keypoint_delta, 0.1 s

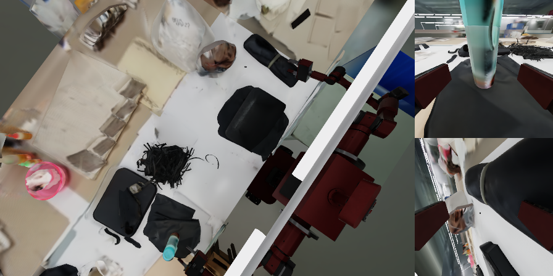R 599 1176 574, -66 49 58, 37 87 -32, 91. L -159 1166 -741, -81 18 56, 57 -1 82, 92. Camera 1290, 0 100 4, 100 0 0

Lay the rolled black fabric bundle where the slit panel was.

R533502471498500501504506495 L501501498503499504497500496
